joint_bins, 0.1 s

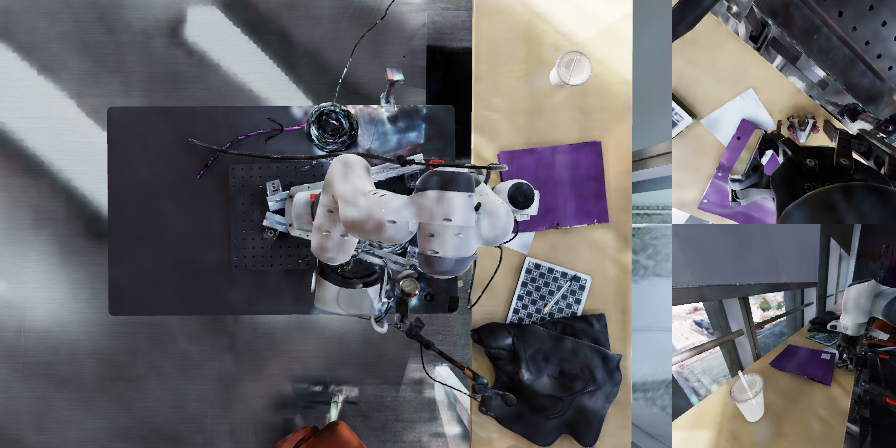R joints -13 24 12 -147 -31 169 -11, 423 40 16, -1 -1 -100, -63 77 0, 70. Camera -12 -57 2005, 0 1 -100, 100 2 0

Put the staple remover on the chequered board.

128 128 128 128 128 128 128 89
